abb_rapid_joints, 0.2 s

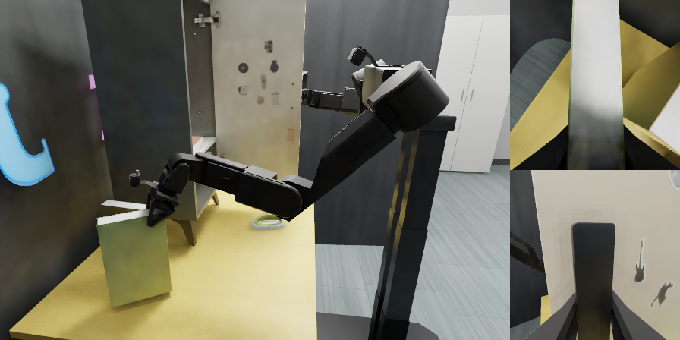R joints 28 66 -34 -88 -85 78 7, 280 -400 524, 44 88 16, 90 -45 0, 29. L joints 46 -1 -13 56 2 42 -71, 639 232 262, 47 27 -84, 52 -85 2, 38. Camera 242 985 698, 13 -93 -34, -99 -14 0
T_ROB_R: MoveAbsJ [27.8,65.7,-34.2,-87.9,-84.9,78.4,7.3], vmax, fine, tool0;
T_ROB_R: g_MoveTo 29.1;
T_ROB_L: MoveAbsJ [45.7,-0.9,-13.4,56.1,2.1,41.8,-70.6], vmax, fine, tool0;
T_ROB_L: g_MoveTo 38.2;

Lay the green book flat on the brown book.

T_ROB_R: MoveAbsJ [28.2,65.7,-34.2,-88.4,-85.1,79.4,7.3], vmax, fine, tool0;
T_ROB_R: g_MoveTo 22.6;
T_ROB_L: MoveAbsJ [45.8,-0.8,-13.8,57.6,1.7,41.9,-70.3], vmax, fine, tool0;
T_ROB_L: g_MoveTo 32.8;
